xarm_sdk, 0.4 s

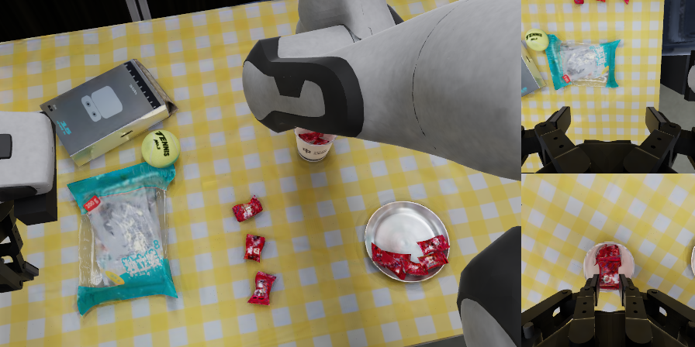R 529 -119 129, 0 0 -100, -87 -50 0, 23. L 332 252 321, 2 -2 -100, -100 -1 -1, 85. Camera 114 35 880, 40 -6 -91, -16 -99 0
right.set_servo_cartesian([528.9, -118.9, 128.6, -179.8, -0.2, -60.2])
right.set_gripper_position(230)
left.set_servo_cartesian([331.6, 252.3, 321.2, -179.1, -1.0, -89.7])
left.set_gripper_position(850)

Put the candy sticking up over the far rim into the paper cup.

right.set_servo_cartesian([530.0, -119.6, 127.4, -180.2, -0.1, -60.2])
right.set_gripper_position(2)
